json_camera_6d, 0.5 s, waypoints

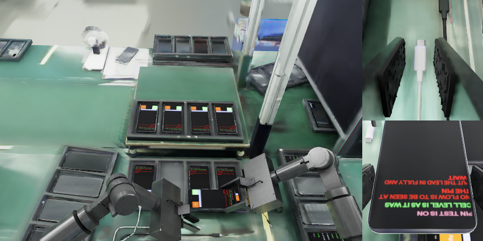R 150 254 963, -73 48 48, 0 -71 71, 74. L 41 330 929, 65 53 55, 2 71 -70, 21. Camera 914, 3 -71 -71
{"right": {"position": [0.150, 0.254, 0.963], "rotation": [-0.679, -0.518, -0.520, -0.001, -0.708, 0.706], "gripper": 0.074}, "left": {"position": [0.041, 0.330, 0.929], "rotation": [0.760, -0.464, -0.455, 0.015, 0.713, -0.701], "gripper": 0.021}}

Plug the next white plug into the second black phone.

{"right": {"position": [0.148, 0.251, 0.960], "rotation": [-0.673, -0.519, -0.526, -0.003, -0.710, 0.704], "gripper": 0.062}, "left": {"position": [0.042, 0.337, 0.936], "rotation": [0.759, -0.464, -0.456, 0.015, 0.713, -0.701], "gripper": 0.020}}
